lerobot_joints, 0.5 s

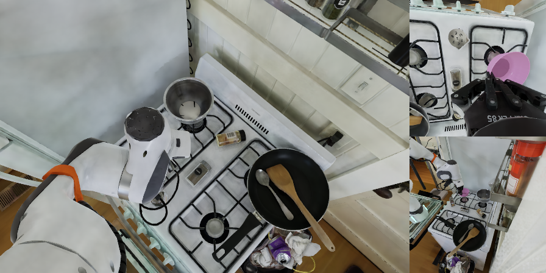R joints 28 -9 13 -152 14 148 28, 329 297 132, 2 13 -99, -2 99 13, 3. Camera 258 48 879, 28 25 -93, 70 -72 1
{"j1.pos": 28.4, "j2.pos": -9.5, "j3.pos": 12.6, "j4.pos": -151.9, "j5.pos": 13.5, "j6.pos": 147.5, "j7.pos": 28.1, "grip.pos": 4}

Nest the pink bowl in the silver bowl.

{"j1.pos": 28.5, "j2.pos": -10.2, "j3.pos": 12.5, "j4.pos": -152.4, "j5.pos": 13.5, "j6.pos": 147.4, "j7.pos": 28.3, "grip.pos": 0}
